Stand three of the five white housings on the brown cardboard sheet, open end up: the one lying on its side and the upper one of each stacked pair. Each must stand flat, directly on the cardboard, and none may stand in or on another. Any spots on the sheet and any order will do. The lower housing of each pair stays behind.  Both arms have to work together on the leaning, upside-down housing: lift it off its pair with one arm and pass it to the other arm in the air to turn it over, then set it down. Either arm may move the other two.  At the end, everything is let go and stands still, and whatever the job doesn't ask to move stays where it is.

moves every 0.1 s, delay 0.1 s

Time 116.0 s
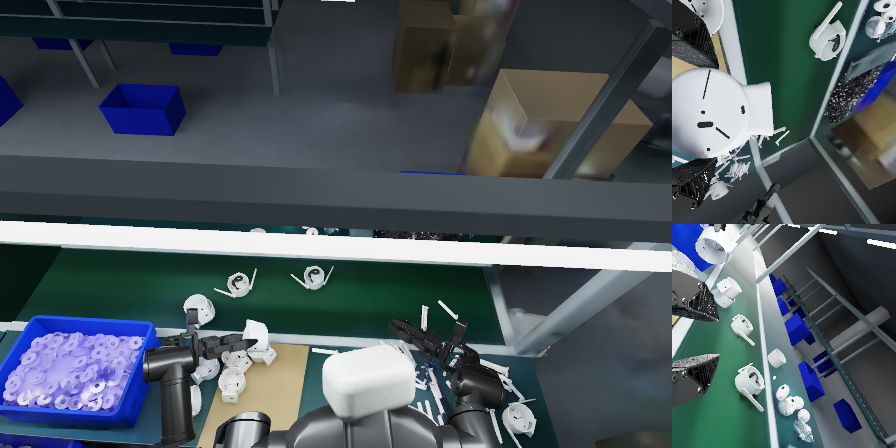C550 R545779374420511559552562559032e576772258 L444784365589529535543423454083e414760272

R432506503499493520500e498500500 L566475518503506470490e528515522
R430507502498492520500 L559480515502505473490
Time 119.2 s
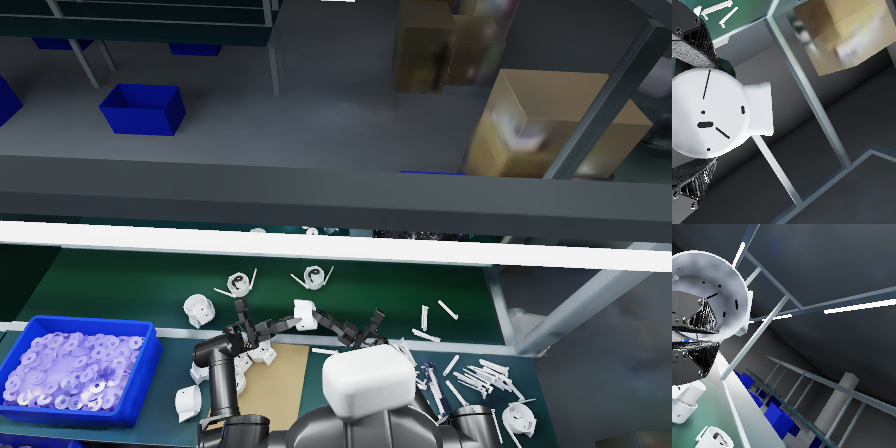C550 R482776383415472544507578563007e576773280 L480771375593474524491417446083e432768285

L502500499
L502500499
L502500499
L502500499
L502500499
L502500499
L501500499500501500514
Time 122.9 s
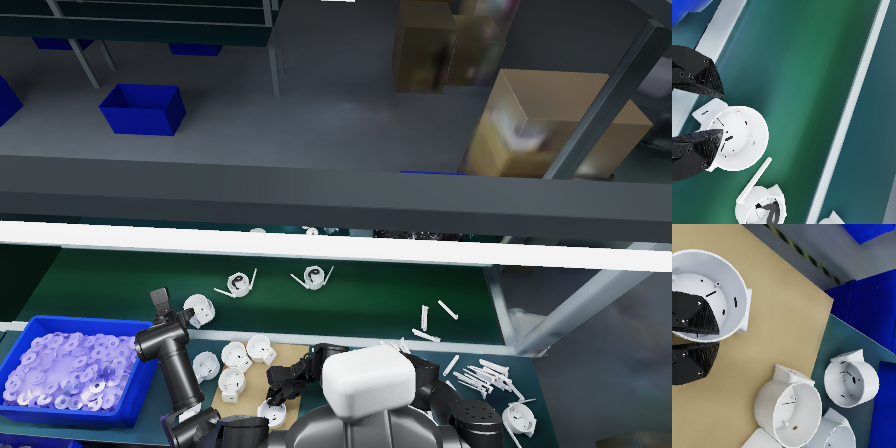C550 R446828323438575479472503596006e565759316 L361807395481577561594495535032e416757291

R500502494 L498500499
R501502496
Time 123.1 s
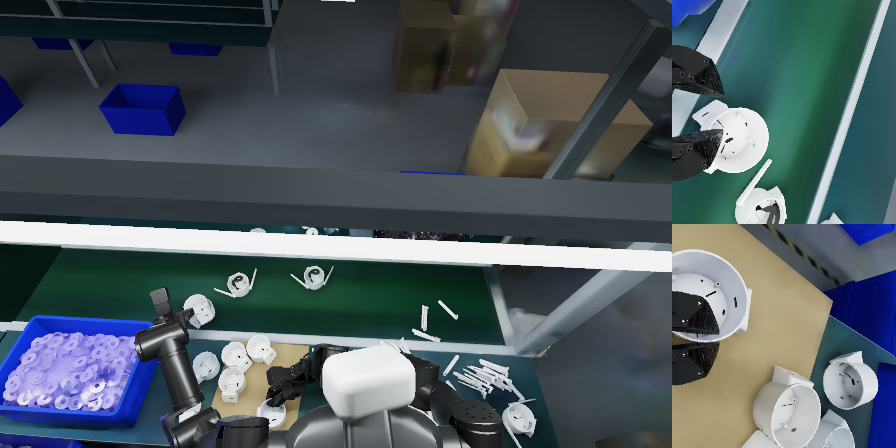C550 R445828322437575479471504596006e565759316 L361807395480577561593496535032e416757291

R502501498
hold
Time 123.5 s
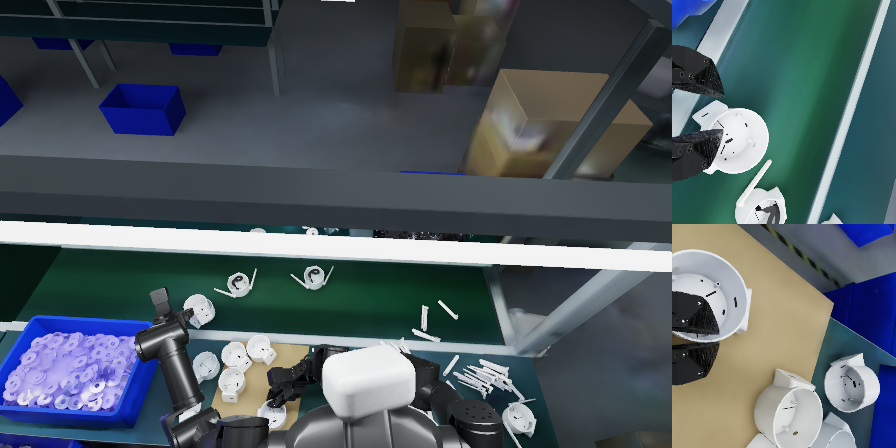C550 R446829321437575478471504596006e565759315 L361807395480577561593496536032e416757291

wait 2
R500502500
R500504500501500500494
R500504500
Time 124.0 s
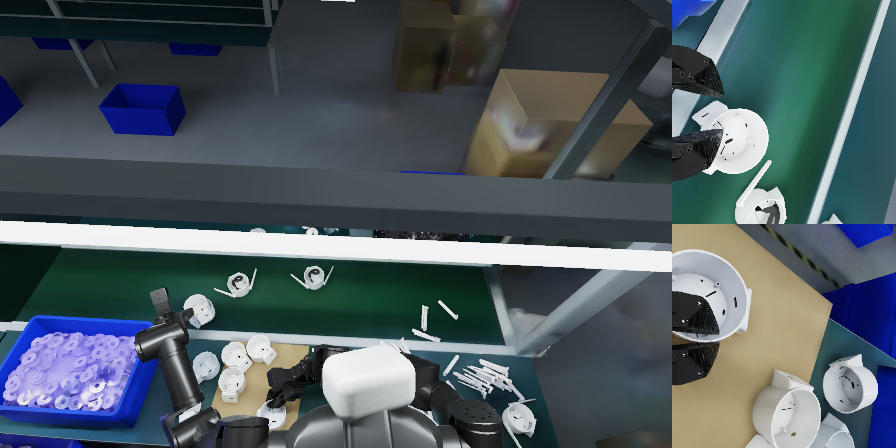C550 R446829322437575478471503596006e565759315 L361807395480577561593496536032e416757291

R500504499501500500494
R500505500502500500494
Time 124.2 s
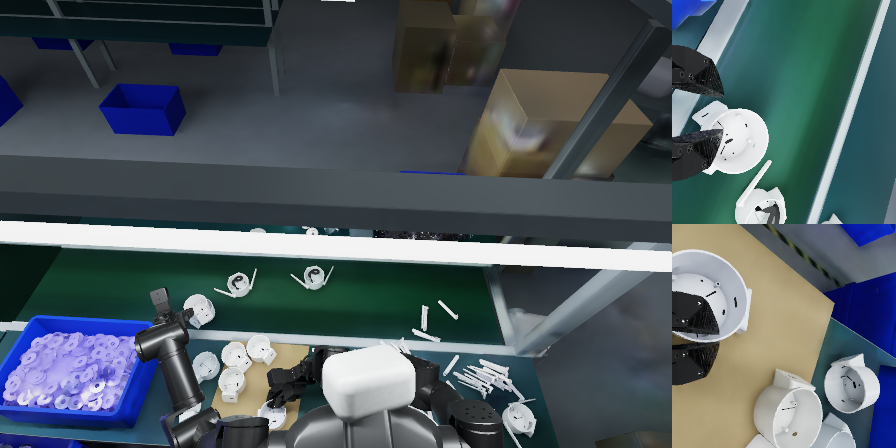C550 R446829322437575479471503596006e565759315 L361807395480577561593496536032e416757291

R501505499
R501506499
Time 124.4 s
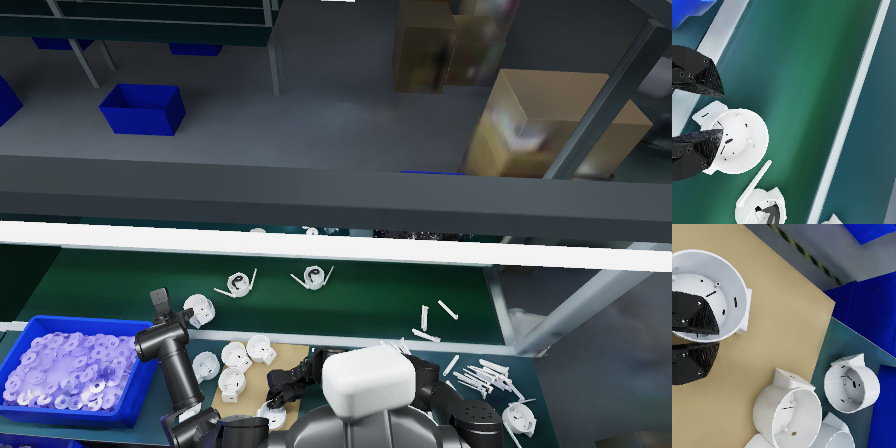C550 R445830321437575480471501596006e565759315 L361807395480577561593496536032e416757291

R501506500
R501505500
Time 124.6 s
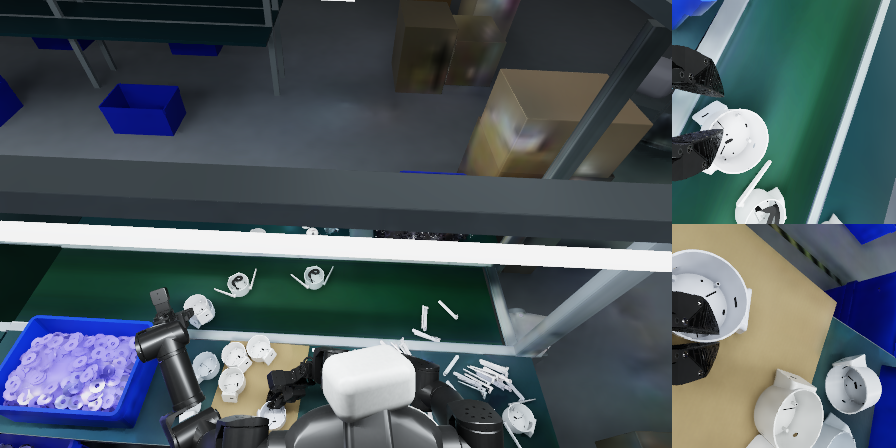C550 R446831322437575480471501596006e565759315 L361807395480577561593496536032e416757291

R500504499
R500500500
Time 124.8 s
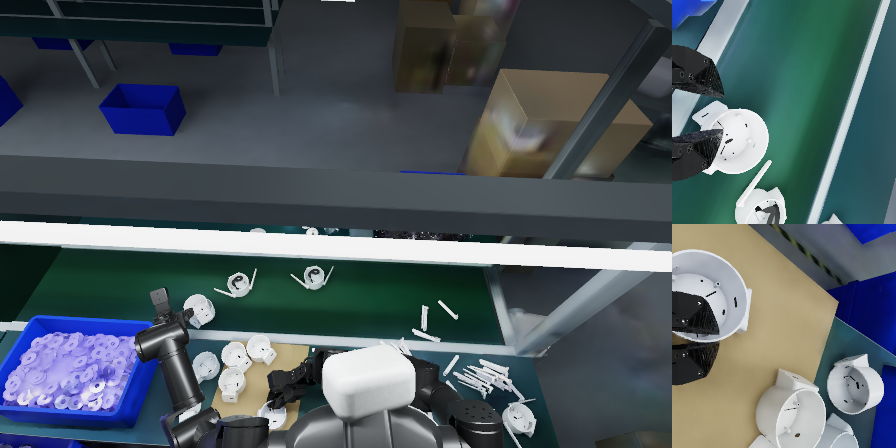C550 R446831322437575480471501596006e565759315 L361807395480577561593496536032e416757291

hold
hold
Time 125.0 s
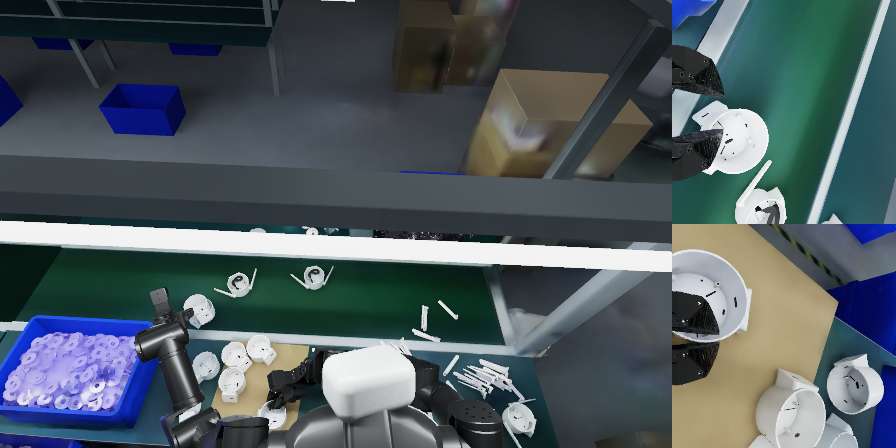C550 R446831322437575480471501596006e565759315 L361807395480577561593496536032e416757291

hold
R500500500500500500526 L498503503
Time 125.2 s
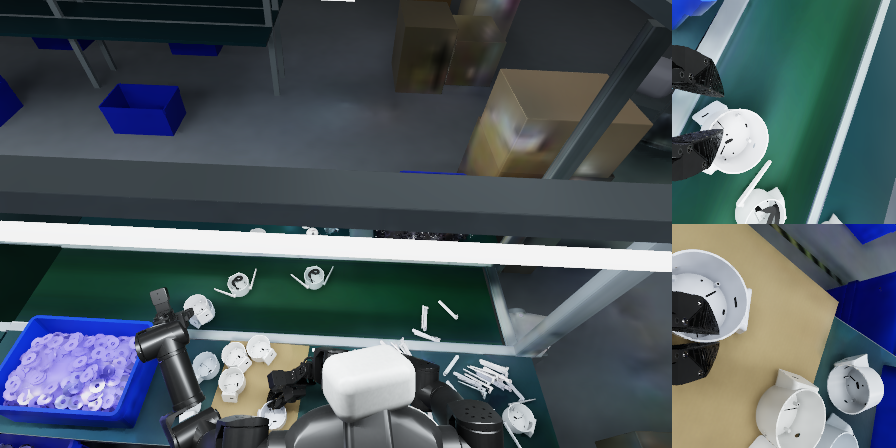C550 R446831322437575480471501596006e565759315 L361807395480577561593496536032e416757291

R500499500500500500526 L497507506
R503492501500500500522 L496512511500501500500
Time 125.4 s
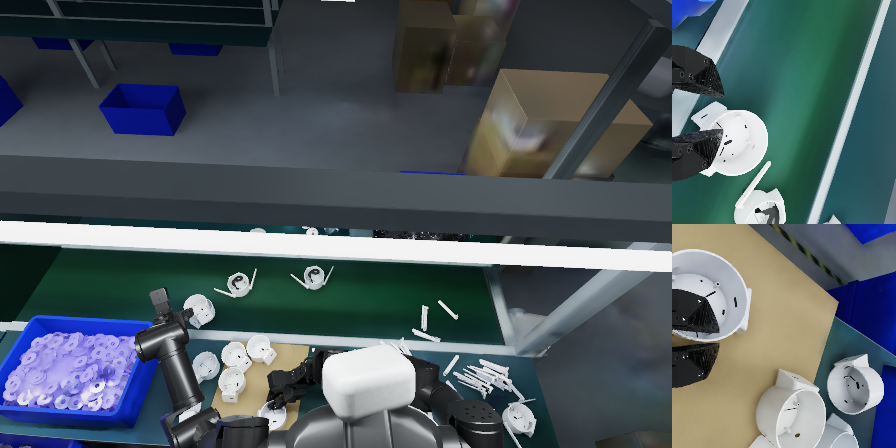C550 R446831322437575480471501596023e565759315 L360808395480577561593496536032e415757292

R506486502500500500509 L496516515500502500500
R513478505 L495520518
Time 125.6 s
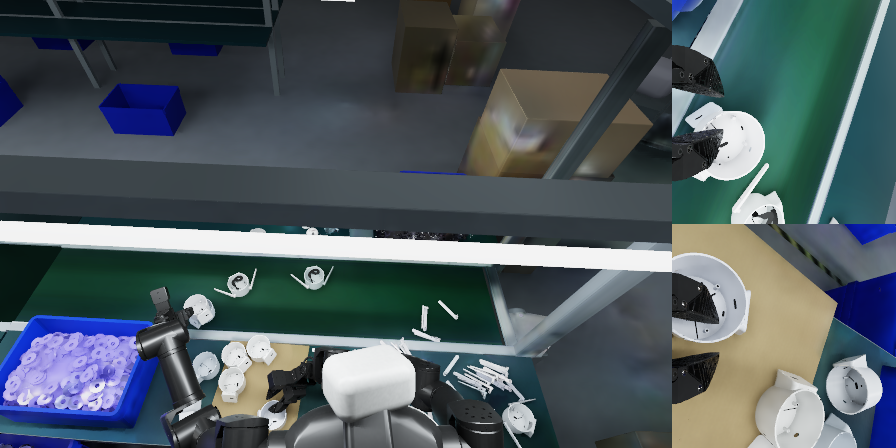C550 R447829322437575480471502596031e567759316 L359811398480576562594496535032e415756294

R519472507500502500500 L495522519499502499500
R530468513500505501540 L497519516
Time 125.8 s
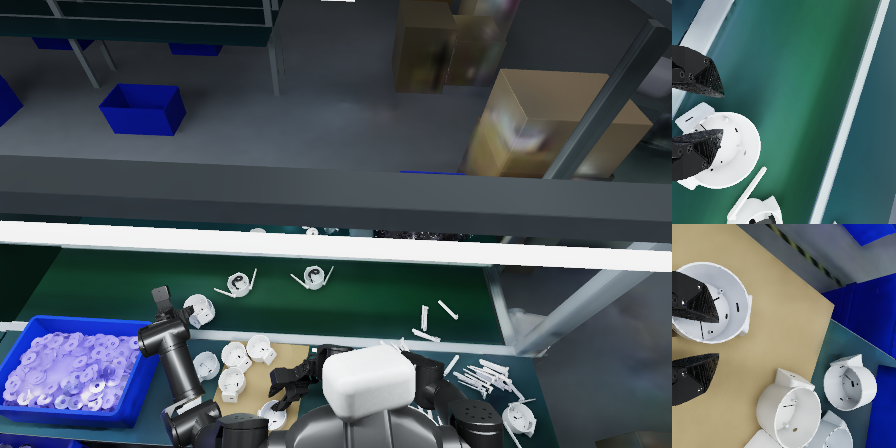C550 R451824323438576480472502596031e571758317 L357816402481576562594496534032e414754297

R538467516501507501540 L497515512
R551470521501510500540 L500510508500500500468
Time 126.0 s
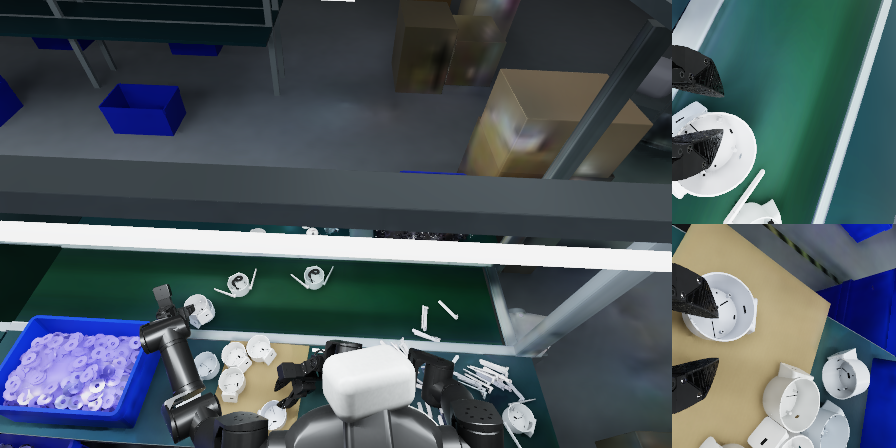C550 R456819325437575483476502597049e577758317 L357818404482577561594496533032e414752300

R556469521500512501533 L500506505500500500468
R554475521500512501522 L501503504500500500478
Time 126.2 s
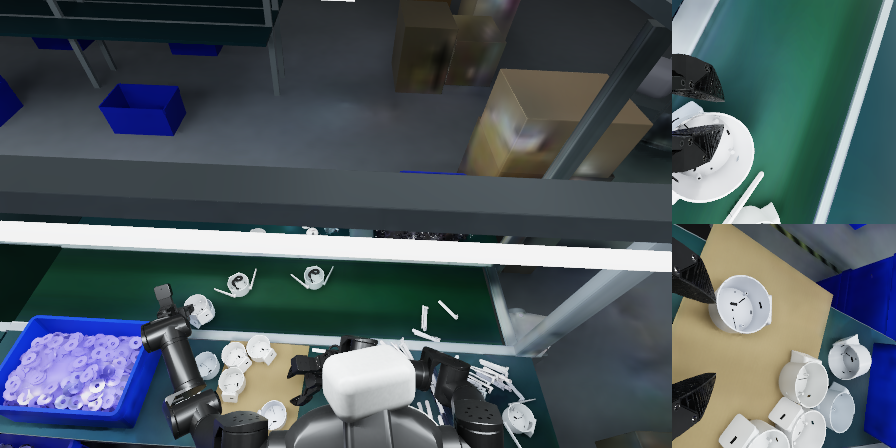C550 R470811331435575489486502599079e589756315 L356820406481577562594496534006e414751301

R547478517500510501512 L502502502500500500495
R532485511500507500505 L502502501500500500495
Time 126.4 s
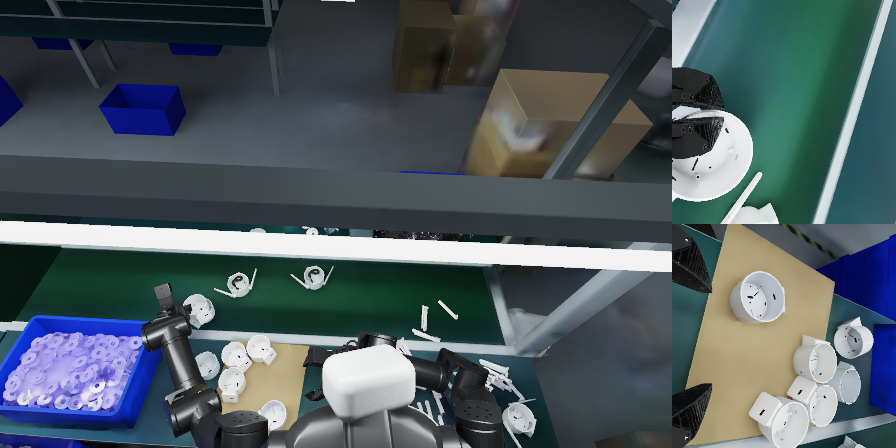C550 R478807334434575493491501600089e596756313 L356820406481577561594496534006e414751302

R521491508500504500500e514501488 L502502500500500500495
R509495502e506503492 L502502500
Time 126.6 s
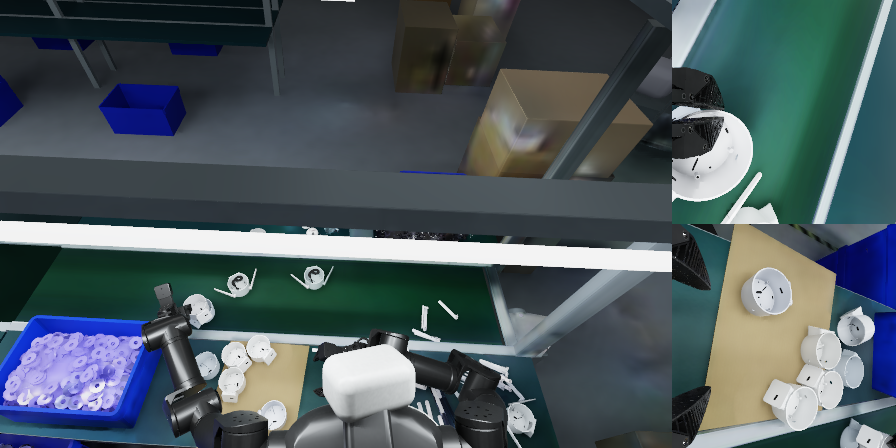C550 R484805337434575496495501600092e600755311 L356820406481577561594496534006e414751302

R504500500 L502502500
L502502501
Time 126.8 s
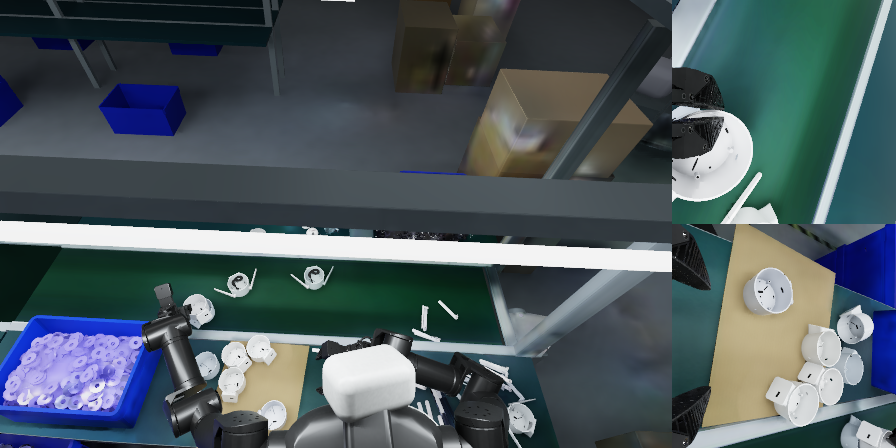C550 R485804337434575497496501600092e601756310 L356820406481577561594496534006e414751302

L502502500
L502502500
L502502500
L502502500
L502502500
L502498500
L502495500
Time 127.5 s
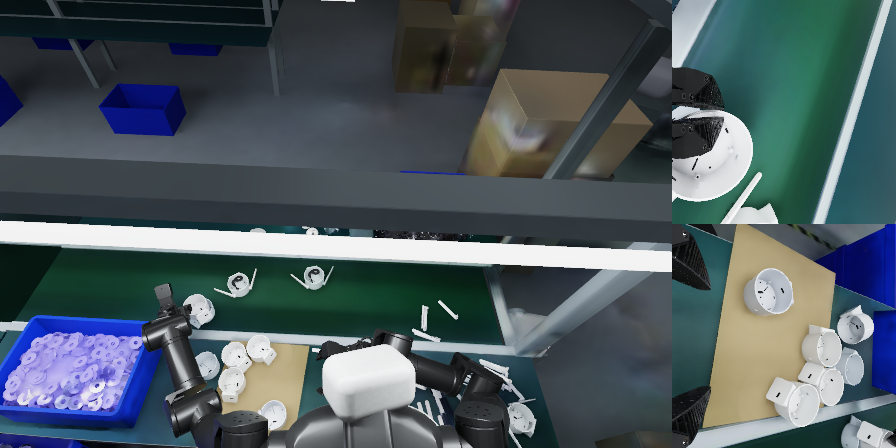C550 R485804337434575496496502600092e602756310 L356820406481577561594496534006e414751302

L504489498500502499495
L506485497501503500495
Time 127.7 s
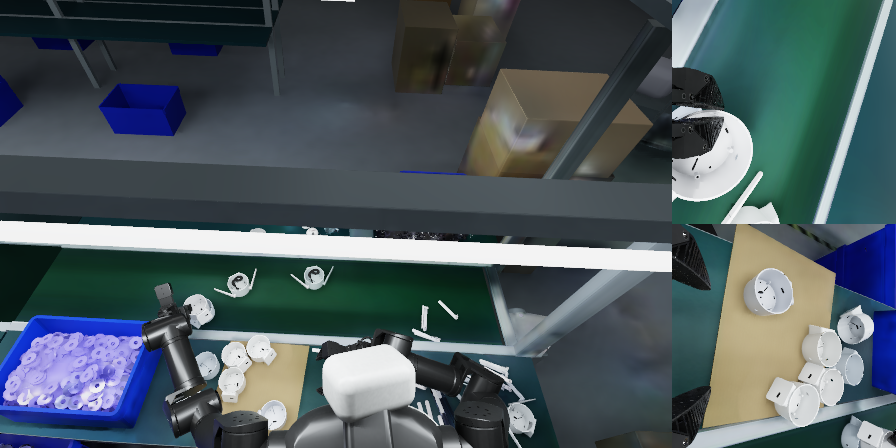C550 R485804337434575496496502600092e602756310 L357819405482577561594496533006e414751301

L509482493501504501495
L516483488500504500495
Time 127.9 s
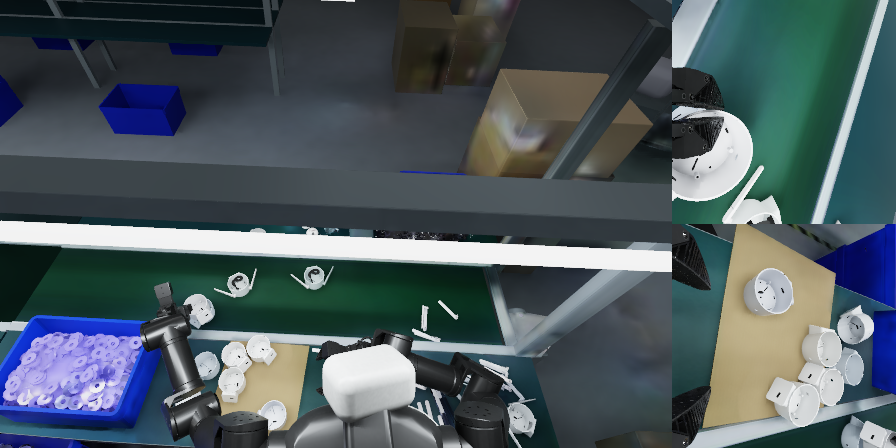C550 R485804337434575496496502600092e602756310 L359816404483577562595496530006e414753298

L524484482501505500495
L531485479501507500495
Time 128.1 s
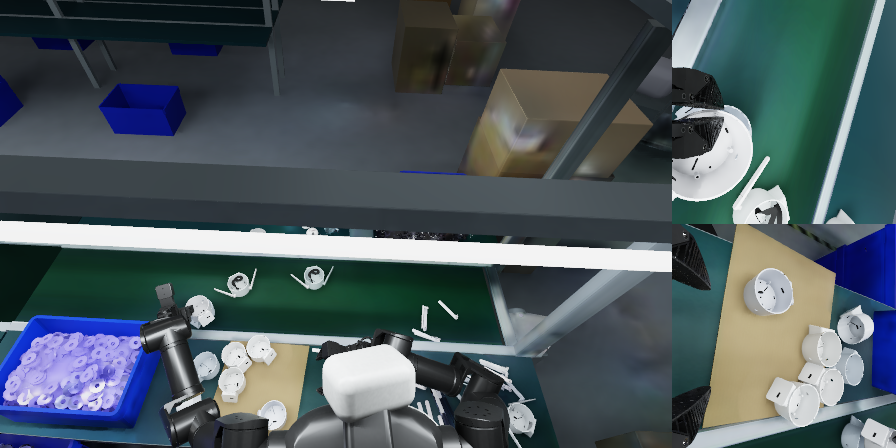C550 R485804337434575496496502600092e602756310 L363812400485577562596496528006e414755293

L540492472500508499495
L545493469501509500495
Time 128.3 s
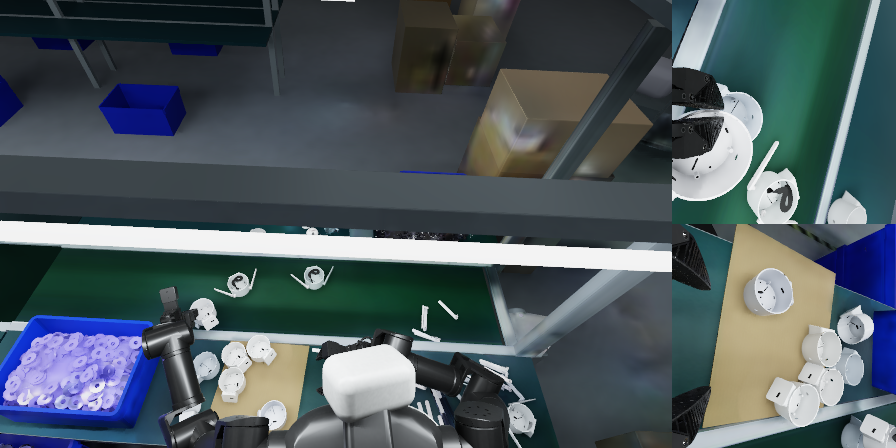C550 R485804337434575496496502600092e602756310 L371810395489577563597496522006e415759286

L551496464501510500495
L553497461501510500495
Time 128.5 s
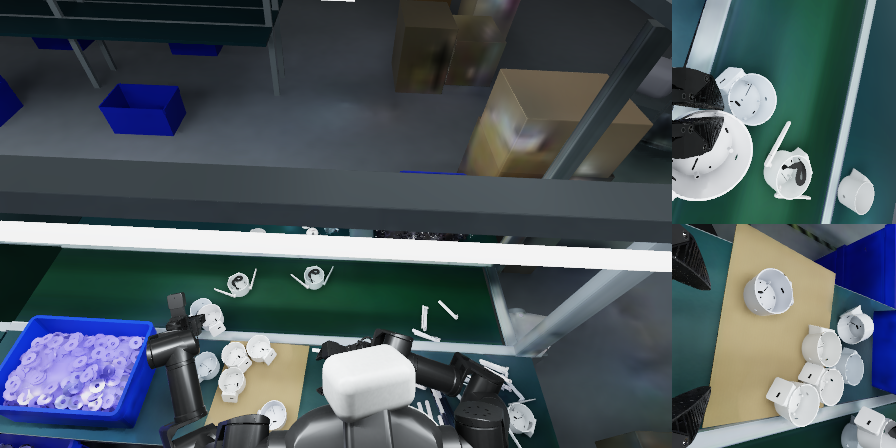C550 R485804337434575496496502600092e602756310 L382809388493577564599496515006e418762278

L555496459501511500495
L558495458500511499495
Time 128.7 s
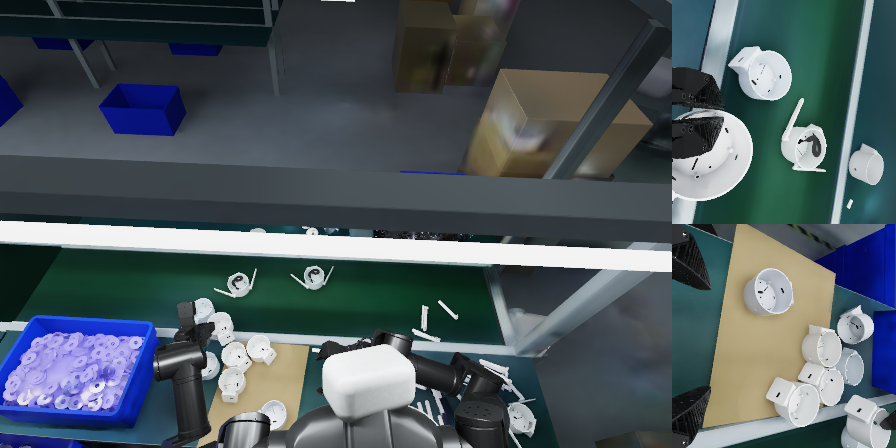C550 R485804337434575496496502600092e602756310 L393809380498576565600496508006e420765268

L559495457500511499495
L560495457501511500495
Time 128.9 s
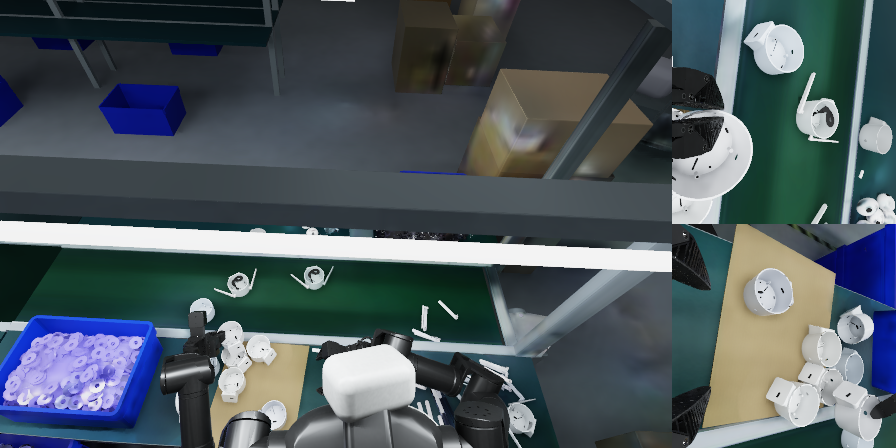C550 R485804337434575496496502600092e602756310 L405807372503576565600496500006e424766259

L559497456500511500495
L559498457500511499495
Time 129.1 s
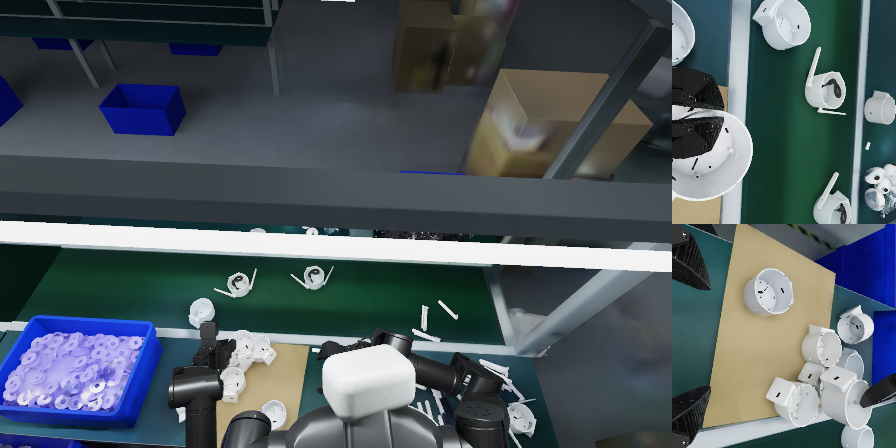C550 R485804337434575496496502600092e602756310 L414807366507576565600496495006e426766252

L552505463500510499495
L546512467500509499495
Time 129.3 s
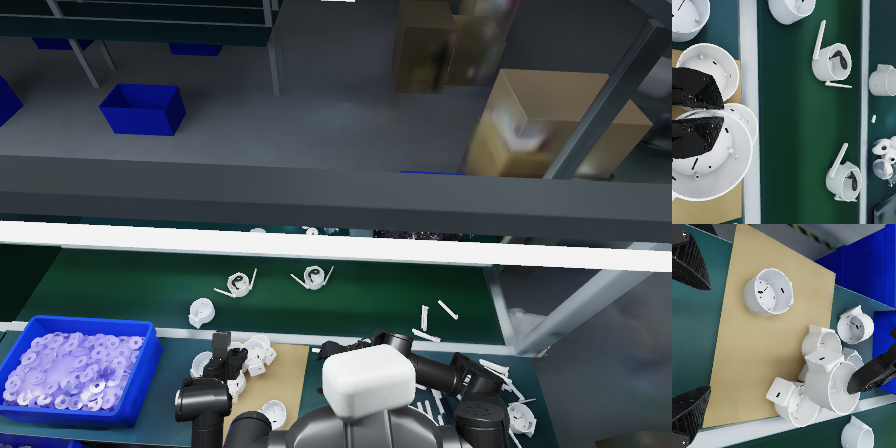C550 R485804337434575496496502600092e602756310 L428807357513576564599496485006e430764241

L535521474499508499495
L528528479499507499495
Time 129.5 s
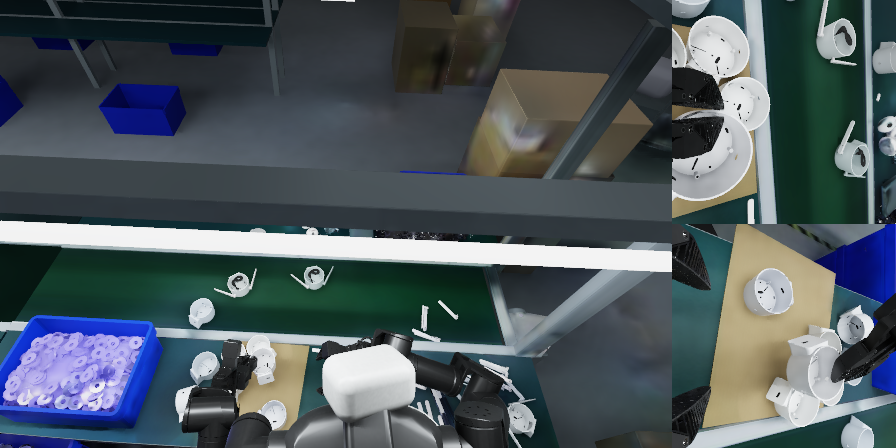C550 R485804337434575496496502600092e602756310 L435810352517575564598495480006e431761234

L517534486499505500495
L511538490498503500495
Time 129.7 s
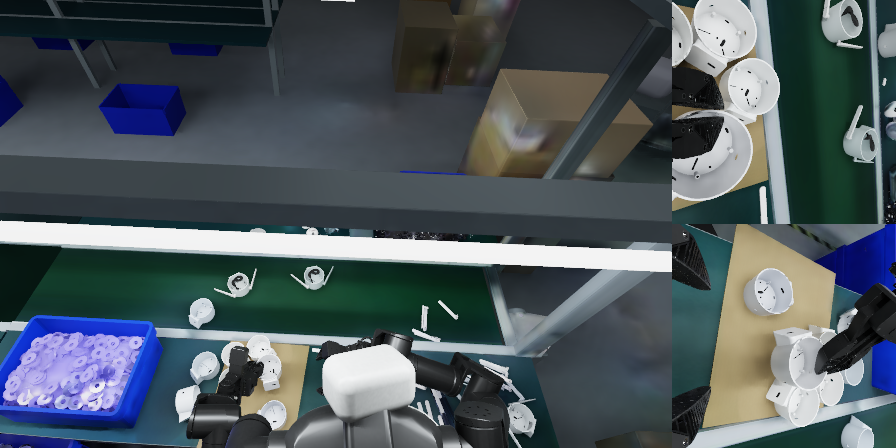C550 R485804337434575496496502600092e602756310 L439816349519575563597496476006e432759230

L505534495
L503528497499502499495e492496500
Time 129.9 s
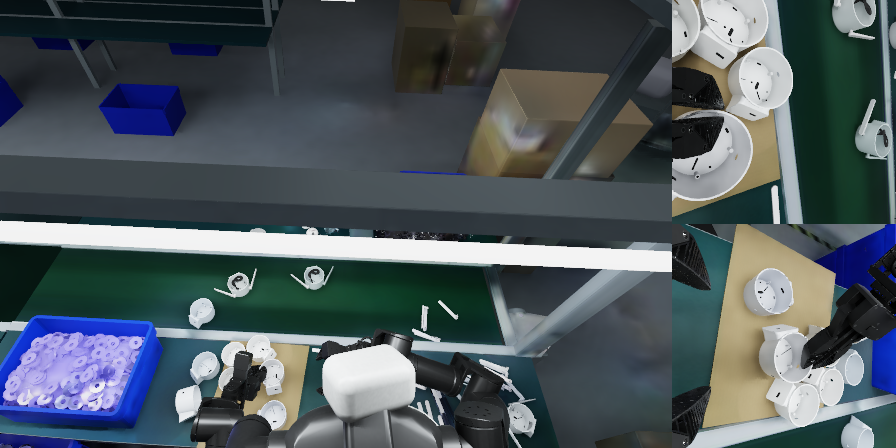C550 R485804337434575496496502600092e602756310 L439824348519576562597496476006e432758229

L502519498e490496501
L500514497
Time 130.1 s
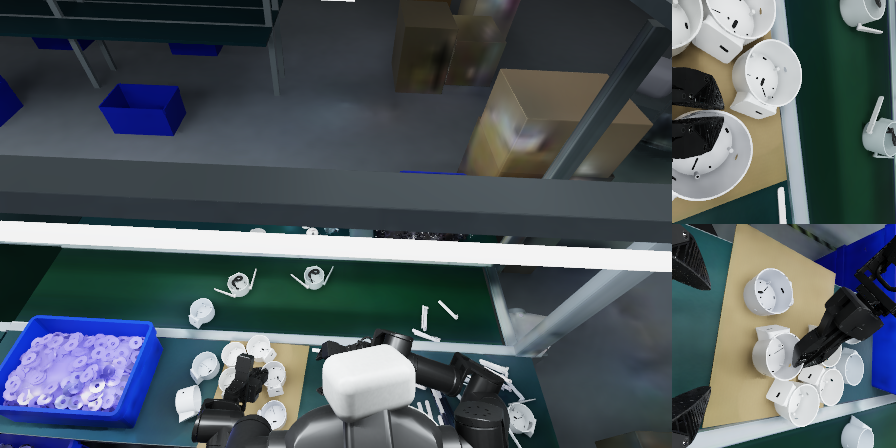C550 R485804337434575496496502600092e602756310 L439828348520576562597495475006e431758229

L502506499
L502502500
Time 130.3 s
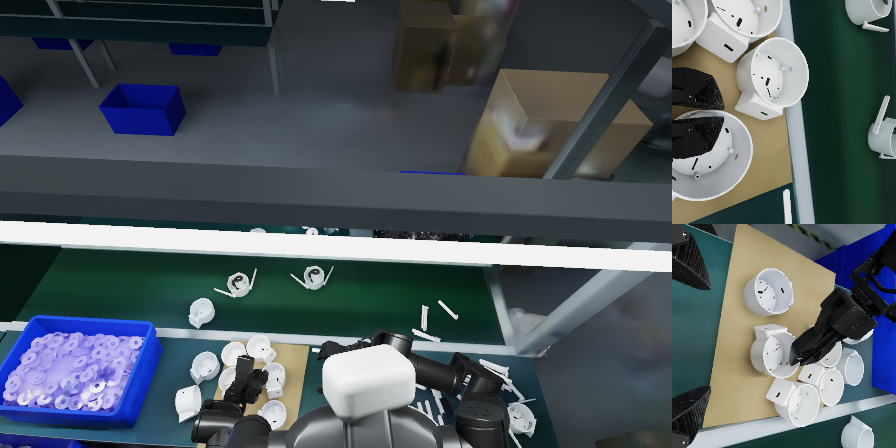C550 R485804337434575496496502600092e602756310 L440829348520576562597495475006e430757229

L501500501
hold
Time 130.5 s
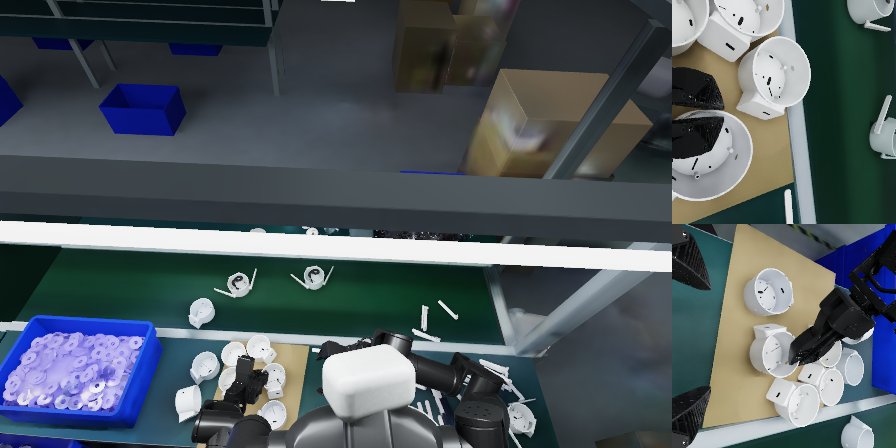C550 R485804337434575496496502600092e602756310 L440829348520576562597495474006e430757229

L501501501
L501503501
L501504500500501501495
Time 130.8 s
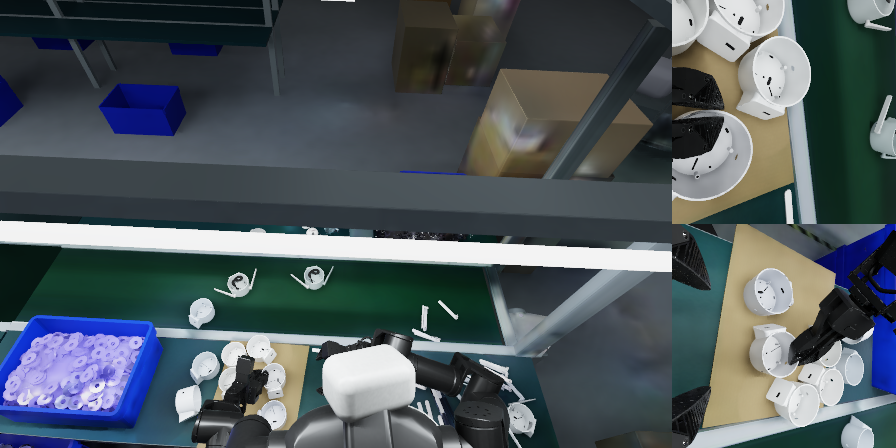C550 R485804337434575496496502600092e602756310 L440830348520576562597495474006e430757229

L501504500
L501503501
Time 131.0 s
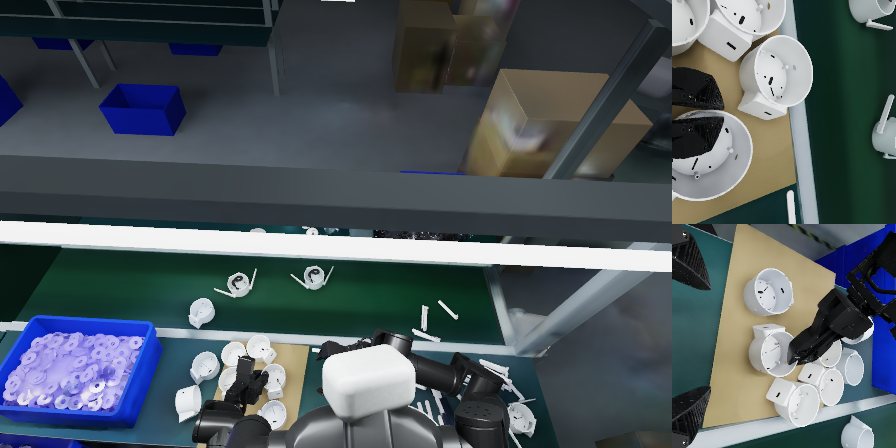C550 R485804337434575496496502600092e602756310 L440831348520576561596496474006e430757229

L501504501
L501503501
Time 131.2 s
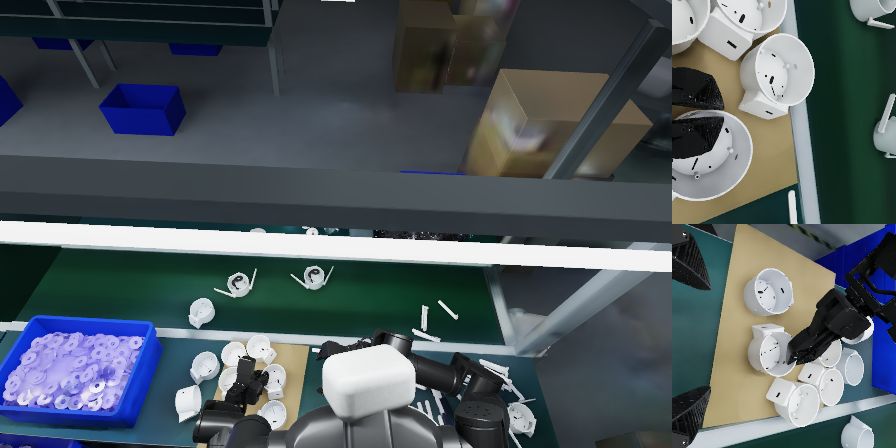C550 R485804337434575496496502600092e602756310 L440832348520576561596496474006e430758229

L501503501
L500503501
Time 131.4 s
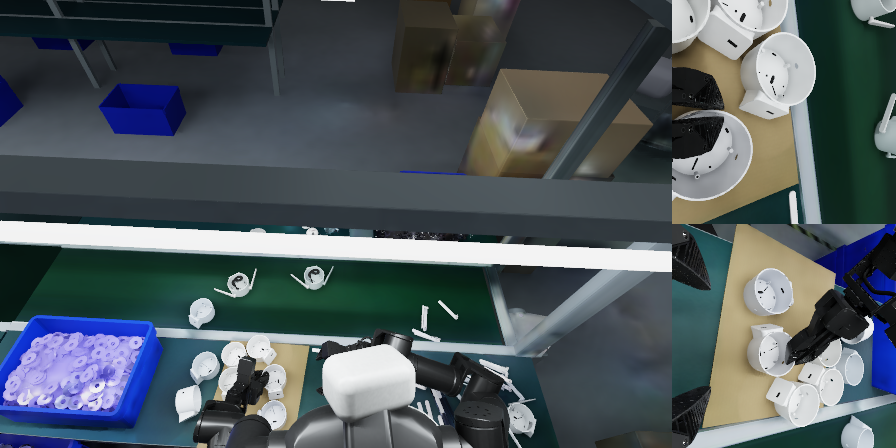C550 R485804337434575496496502600092e602756310 L440832348520576561596496474006e430758229

L500500500
hold
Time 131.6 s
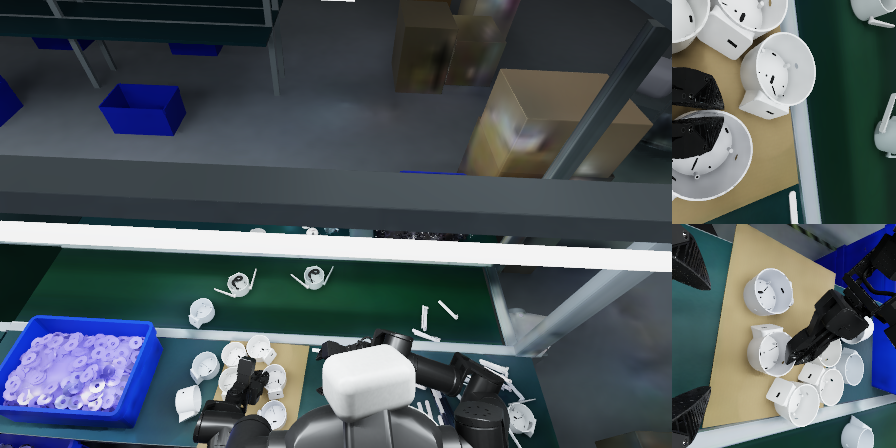C550 R485804337434575496496502600092e602756310 L440832348520576561596496474006e430758229

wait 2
L500499499500500500527
L500498499500500500527
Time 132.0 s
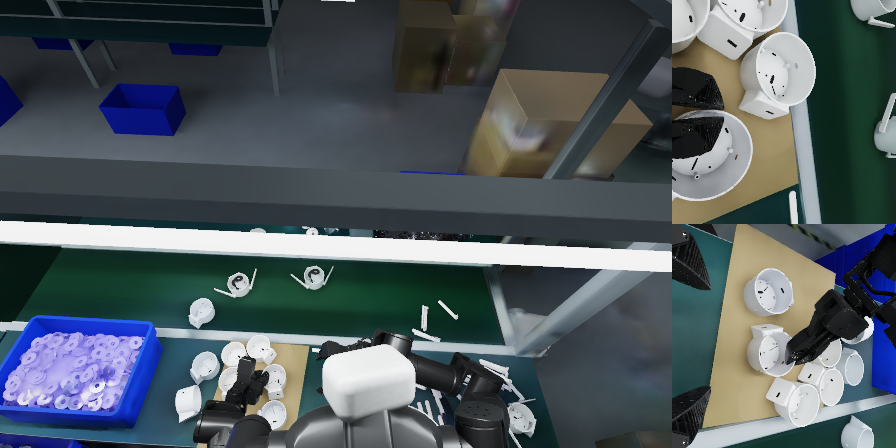C550 R485804337434575496496502600092e602756310 L440832348520576562596496474007e430758229

L499494497500500500522
L498490496500500500509
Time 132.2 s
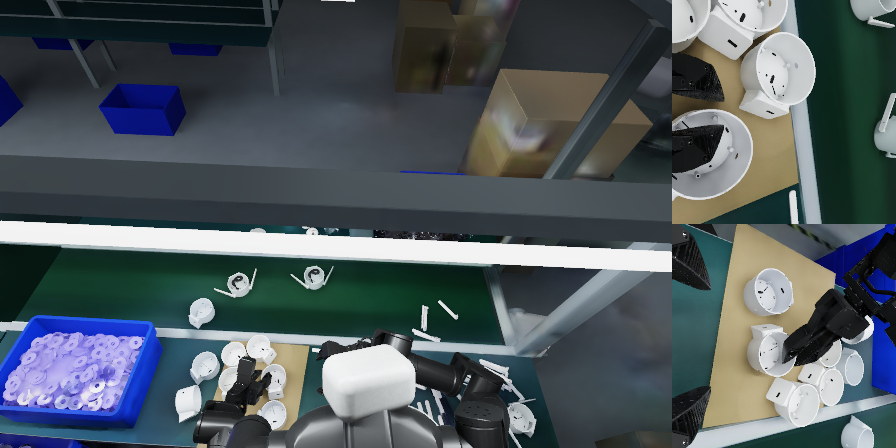C550 R485804337434575496496502600092e602756310 L440831347520576561596496474029e430757229

L496485494500500501500
L495481492500500502500
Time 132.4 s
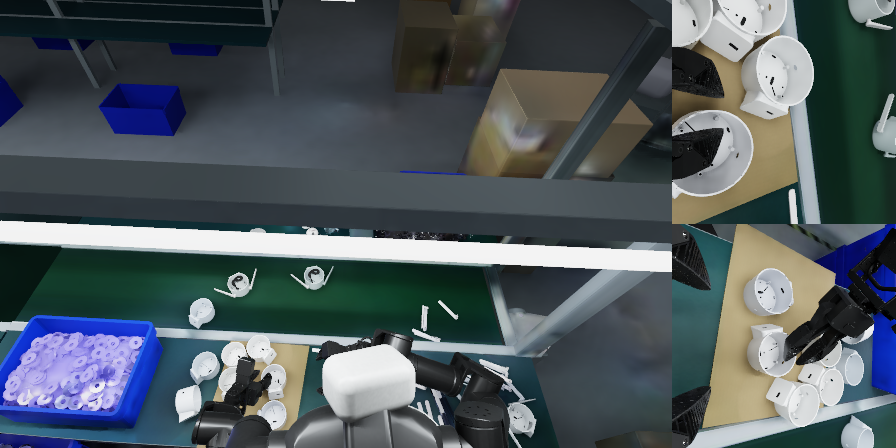C550 R485804337434575496496502600092e602756310 L439828346520577561596496474031e430756227

L489478488500500507500
L484476485500500512500
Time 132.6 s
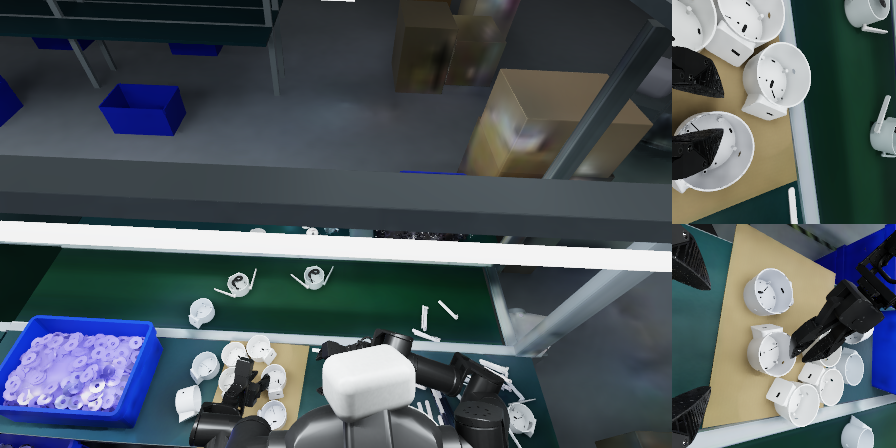C550 R485804337434575496496502600092e602756310 L438825344517577561597499474031e429755226

L478477483500501519500
L474480482500501523500
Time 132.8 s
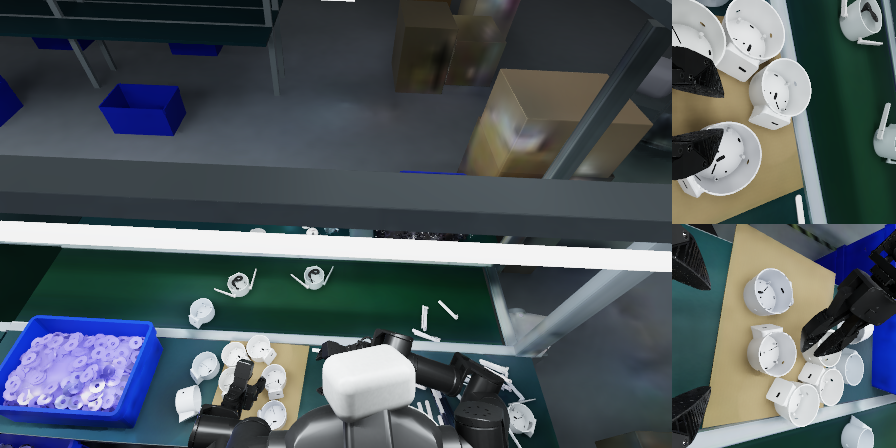C550 R485804337434575496496502600092e602756310 L431819340504579561596514475031e427751222

L472485480499501527500
L469489478498501531500
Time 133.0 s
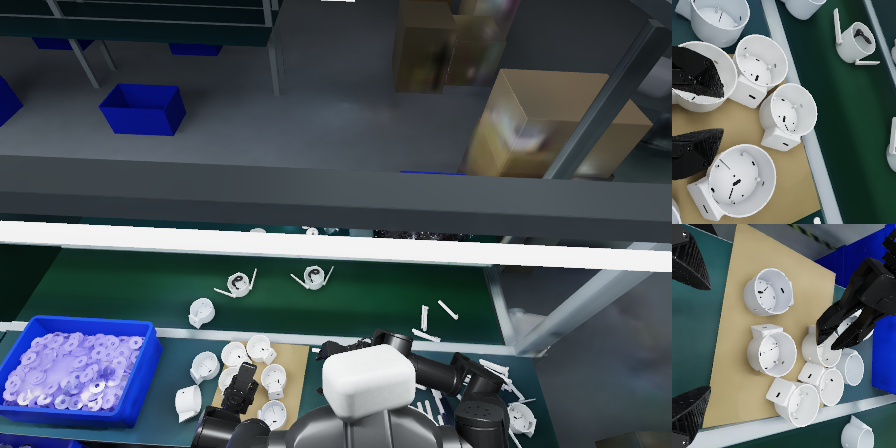C550 R485804337434575496496502600092e602756310 L423816336487579560591534475031e424747221

L470494479498502532500
L470499480497503533500
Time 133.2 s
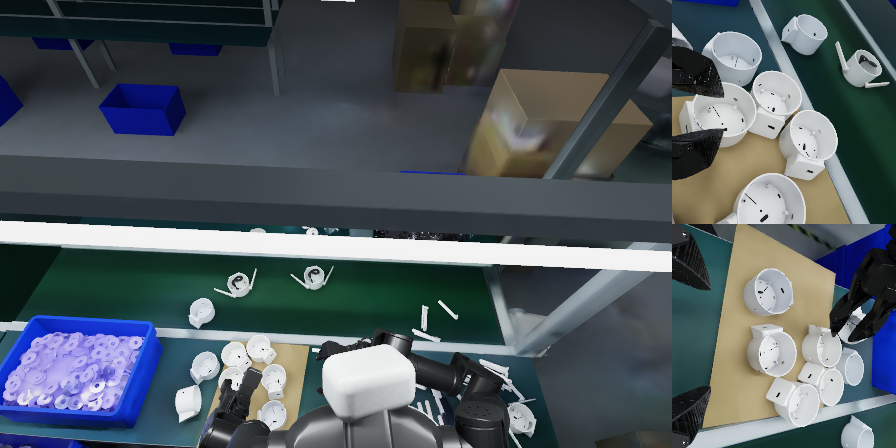C550 R485804337434575496496502600092e602756310 L415813332467573560579556475031e420745221

L468506480497502533500
L468509483497502532500
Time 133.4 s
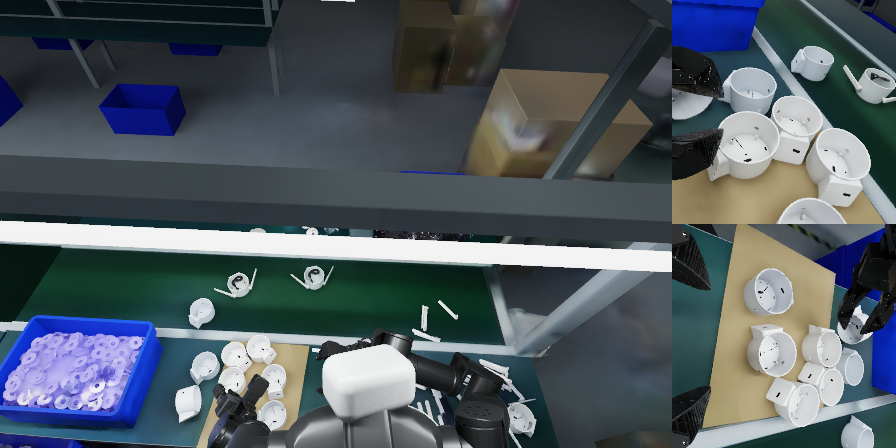C550 R485804337434575496496502600092e602756310 L409812329454567559567570473031e418744222

L469514485497501529500
L471515489498501526500
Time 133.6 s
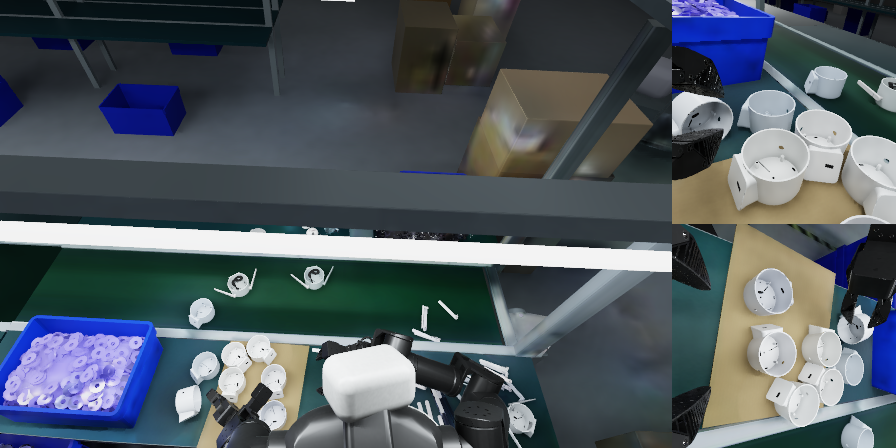C550 R485804337434575496496502600092e602756310 L401814326440555558548583472031e417746225

L475515490498500521500
L480514492498500517500
